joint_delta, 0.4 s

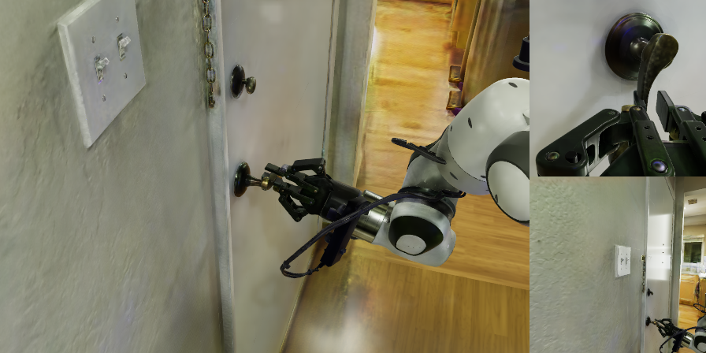R joints -36 77 -7 -74 142 91 -53, 714 -391 76, 96 10 26, -23 -25 94, 19. Camera 340 442 770, 33 -72 -61, -91 -42 0

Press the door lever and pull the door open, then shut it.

R463451598410522602765482
